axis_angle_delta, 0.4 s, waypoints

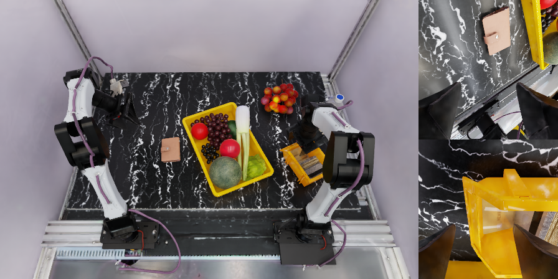R 327 -330 55, 11 -21 -97, -90 -44 -1, 74. L 366 321 160, 10 -58 -81, -11 -82 57, 72. Camera -172 14 963, 50 1 -86, 0 -100 -1

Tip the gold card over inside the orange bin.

right position: 0.5 -0.1 -1.5; rotation: -0.93 0.08 -0.35 1.3; gripper: 7.5
left position: 0.0 0.0 0.0; rotation: -0.92 -0.37 -0.16 0.1; gripper: 7.1
